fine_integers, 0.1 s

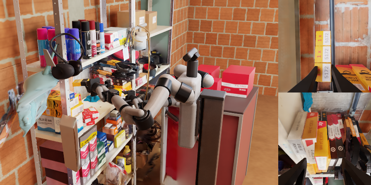R 556 -236 65, 90 -43 1, 0 1 100, 52. L 621 135 258, 91 -42 -1, -1 0 -100, 19. Base. Camera -293 1606 825, 35 -87 -34, -93 -37 0
55587,-23598,6547,13803,8706,8705,5248,62068,13530,25822,-9821,15307,-15121,1945,0,0,0

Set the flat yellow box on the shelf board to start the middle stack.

57595,-24681,6496,13788,8751,8677,5069,62084,13518,25803,-9816,15323,-15130,779,-2,0,2
